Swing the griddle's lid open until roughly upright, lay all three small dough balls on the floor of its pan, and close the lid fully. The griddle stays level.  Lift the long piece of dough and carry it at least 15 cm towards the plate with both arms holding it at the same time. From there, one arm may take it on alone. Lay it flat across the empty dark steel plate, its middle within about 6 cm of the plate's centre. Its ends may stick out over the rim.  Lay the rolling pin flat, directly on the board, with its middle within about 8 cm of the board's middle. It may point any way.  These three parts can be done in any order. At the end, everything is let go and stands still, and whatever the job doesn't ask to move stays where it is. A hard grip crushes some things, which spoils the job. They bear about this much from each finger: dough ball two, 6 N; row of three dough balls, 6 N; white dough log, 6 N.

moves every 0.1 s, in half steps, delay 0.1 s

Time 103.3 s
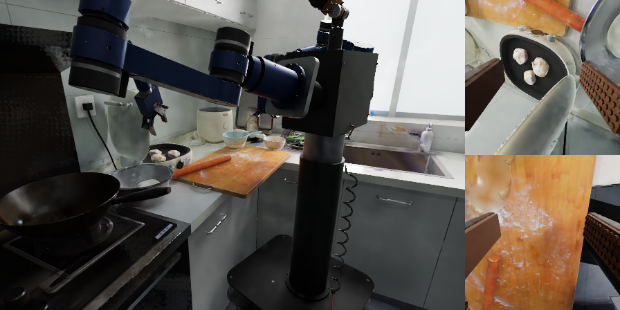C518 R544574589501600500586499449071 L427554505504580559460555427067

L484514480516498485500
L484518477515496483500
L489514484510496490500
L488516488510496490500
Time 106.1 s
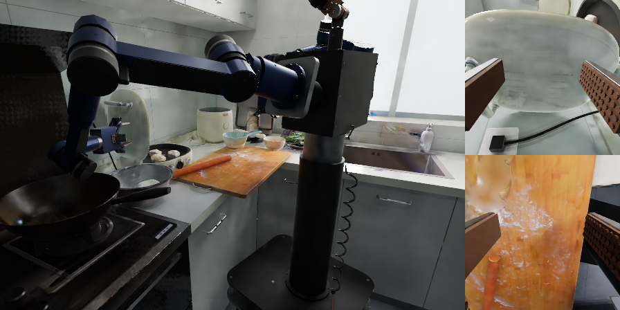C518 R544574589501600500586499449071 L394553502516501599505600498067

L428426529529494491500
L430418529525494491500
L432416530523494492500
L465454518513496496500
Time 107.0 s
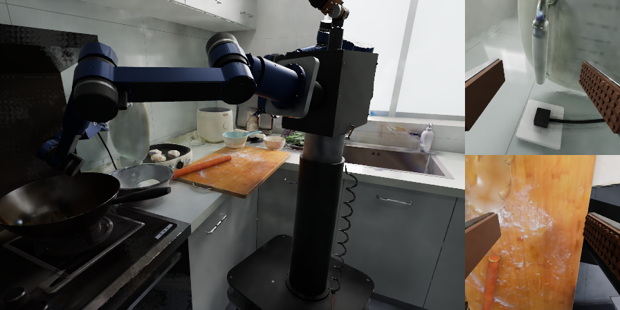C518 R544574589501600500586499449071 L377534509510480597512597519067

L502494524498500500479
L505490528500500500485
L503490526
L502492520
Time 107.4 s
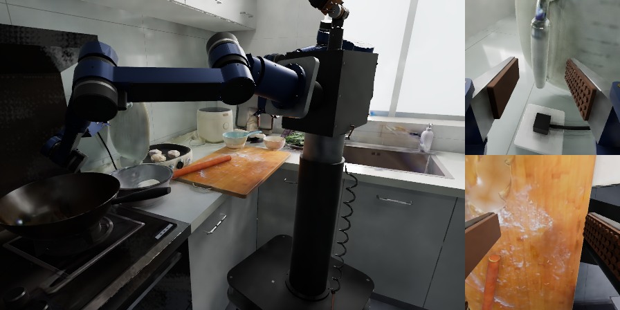C518 R544574589501600500586499449071 L378533513509480598511598518044

L504494520
L503492526
L503490528
L505490528
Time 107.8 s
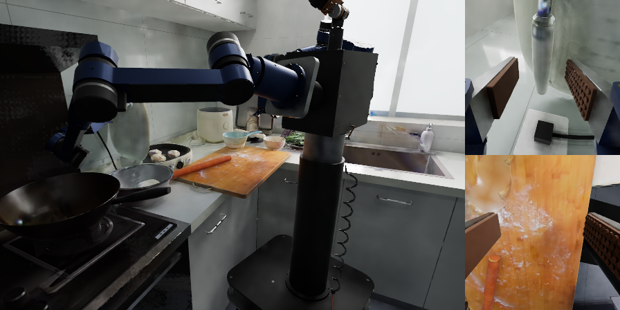C518 R544574589501600500586499449071 L378531518509480598511598518044

L504494520
L501498508500500500472
L500500502500500500472
L500500500500500500481
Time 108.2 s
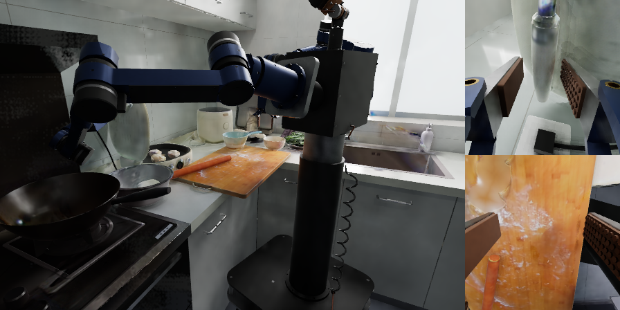C518 R544574589501600500586499449071 L379531521509481598512598518019

hold
hold
hold
L506498511496500503507
L514496520491500506500
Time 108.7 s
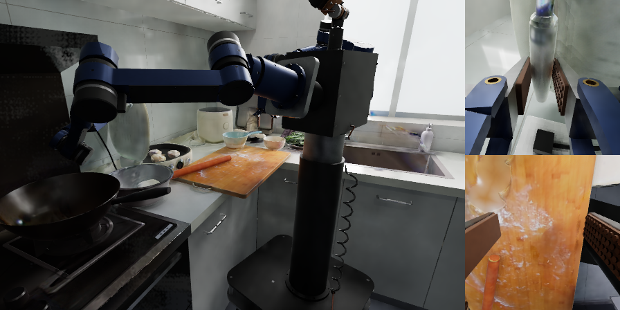C518 R544574589501600500586499449071 L379531522509482598511598517020

L516492522491502508500
L514492520493502505500
L514496522491500506500
L516496522491500508500
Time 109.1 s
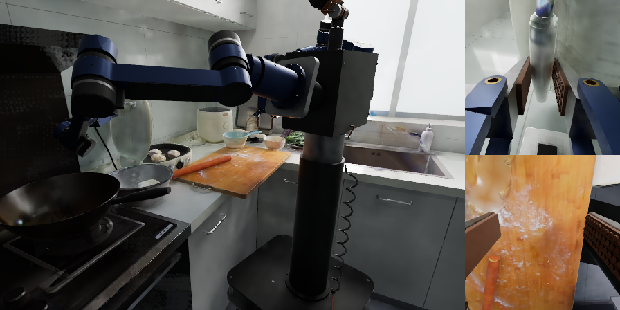C518 R544574589501600500586499449071 L382530526510489599506599510020

L516496522491500506500
L516498523491500506500
L516496523491500508500
L516496523491500508500
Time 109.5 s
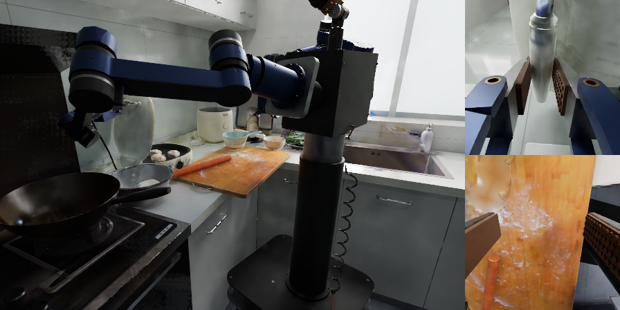C518 R544574589501600500586499449071 L385530531511497599501600503020

L509496515494500503500
L509498515494500503500
L514502520493500505500
L516502523491500506500
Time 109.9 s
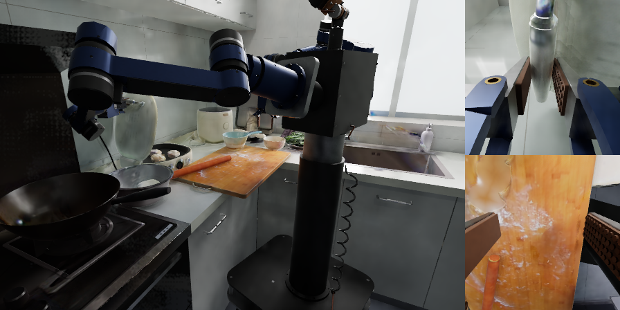C518 R544574589501600500586499449071 L388530535510503599498600498020

L516502523491500506500
L516500523491502506500
L516502523491502506500
L509500515495500505500
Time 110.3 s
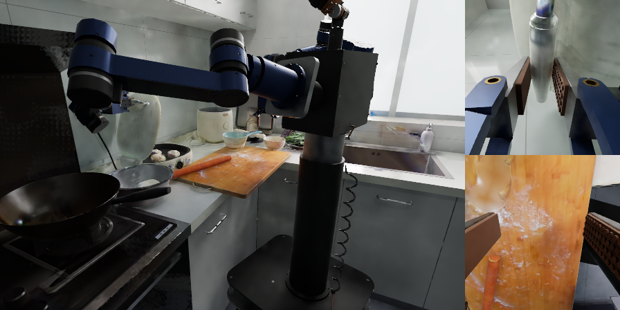C518 R544574589501600500586499449071 L391531540511510599493599490020

L511502514493500505500
L514506520491500506500
L514504524491500506500
L516504523491500506500
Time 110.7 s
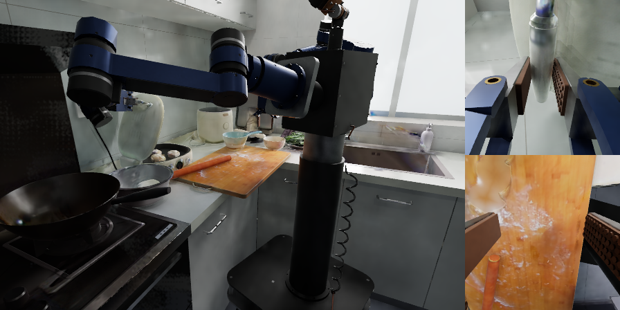C518 R544574589501600500586499449071 L394532544510517598489598484020

L516506523491500506500
L516504523491500506500
L511502514494500503500
L511504514494500503500
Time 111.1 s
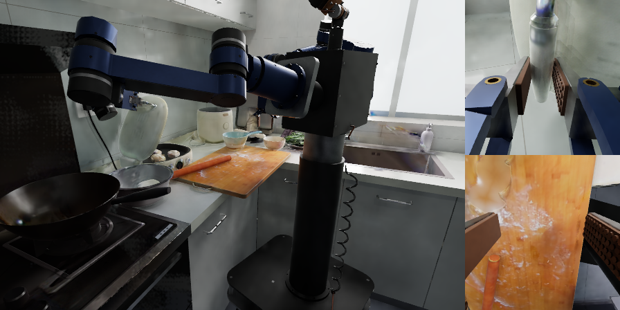C518 R544574589501600500586499449071 L396533548509523597485596478020

L512510520491500506500
L514510522491500506500
L514510522491500506500
L514510522491500506500
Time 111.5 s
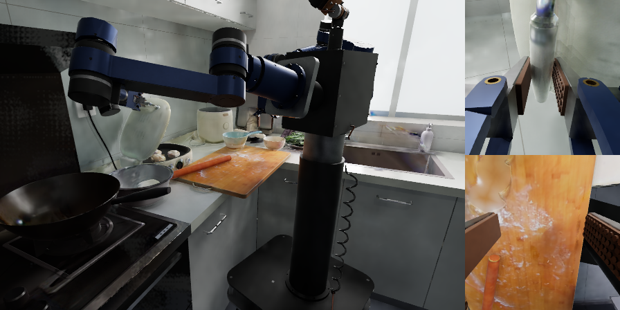C518 R544574589501600500586499449071 L400535553508530595481594472020

L516508523491500506500
L511504514494500503500
L511506514495502505500
L511512518491500506500
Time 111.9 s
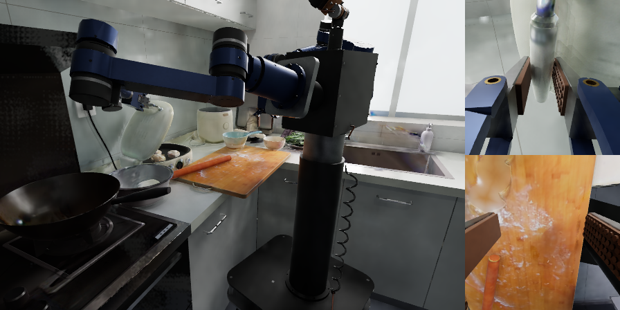C518 R544574589501600500586499449071 L402537557507536593477592467020

L514512522491500506500
L514512522491500506500
L514512522489500506500
L516512520491500506500
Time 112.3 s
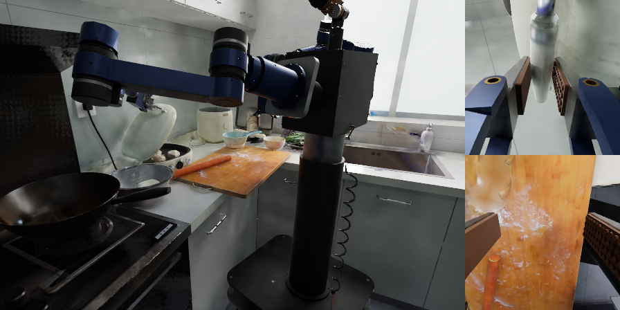C518 R544574589501600500586499449071 L405540561505543590473587459020

L508506513495500505500
L508508513495500505500
L509514517491500506500
L514518520489502506500
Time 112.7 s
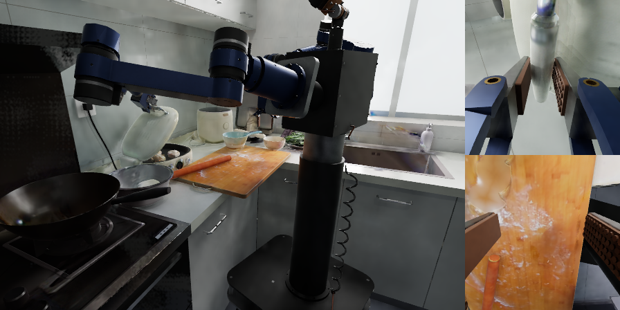C518 R544574589501600500586499449071 L407542564503548587470584455020

L512516520489502508500
L512514520491500508500
L509512517493500507500
L511514514491500506500
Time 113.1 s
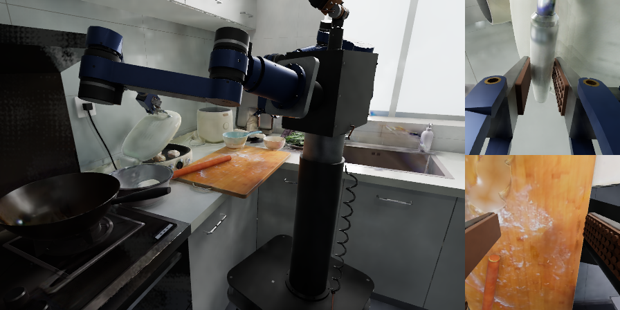C518 R544574589501600500586499449071 L410546568501555584466579449020

L511516516489500506500
L512516520489500508500
L512518520489500508500
L511516518491500508500
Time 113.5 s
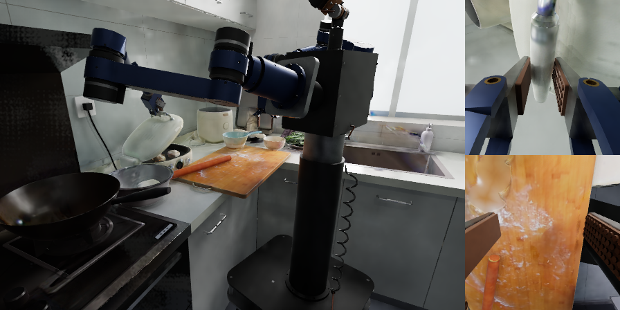C518 R544574589501600500586499449071 L412550572498562579462572442020

L511514516493500505500
L509516515491502506500
L509520515489500506500
L511520516489500508500
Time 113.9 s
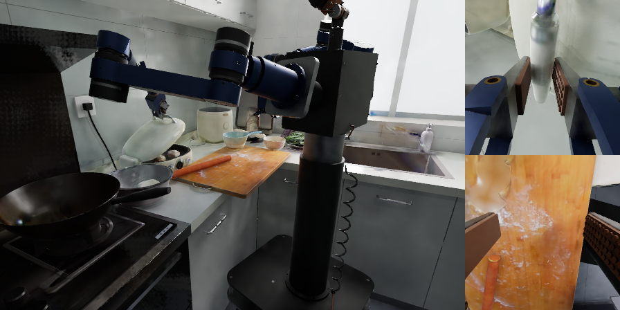C518 R544574589501600500586499449071 L414554575495567574458566438020

L511520518491500508500
L511520516491500508500
L509516515491500506500
L508518513491500504500
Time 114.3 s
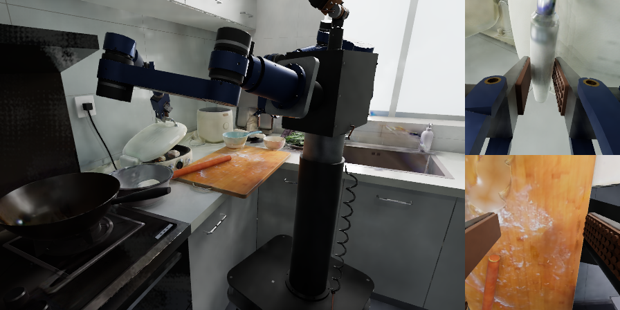C518 R544574589501600500586499449071 L416559578491572569455559433020

L508522513491500506500
L511522514491500506500
L511522514489500508500
L509522515489500508500
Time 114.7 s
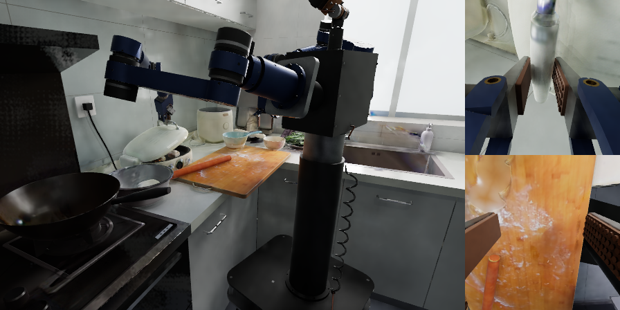C518 R544574589501600500586499449071 L418563581487576563453551429020

L508518513493500505500
L508520513493500505500
L508524511489500506500
L510526510489500506500
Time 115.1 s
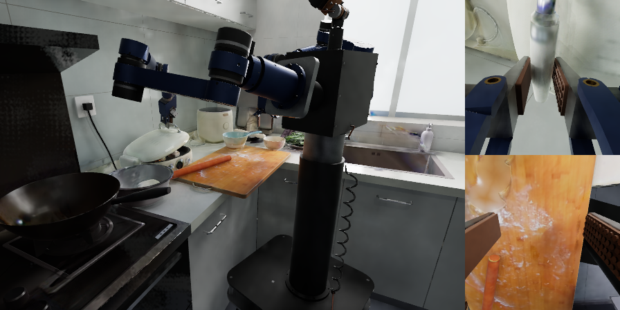C518 R544574589501600500586499449071 L419568583484580558450544425020

L510524512491500506500
L510524512491500506500
L506520511491500506500
L506522509491500506500
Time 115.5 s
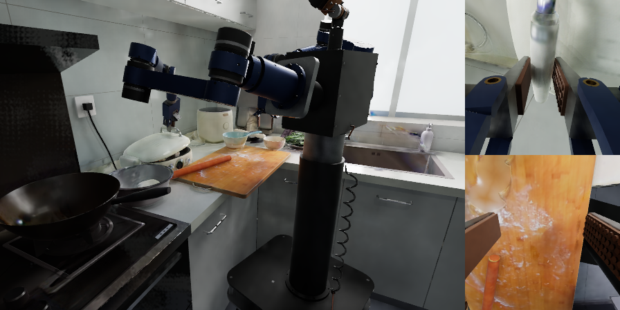C518 R544574589501600500586499449071 L420573585480583551448535422020

L508526509491500506500
L506526509489500506500
L508526509489500506500
L510526508491500508500
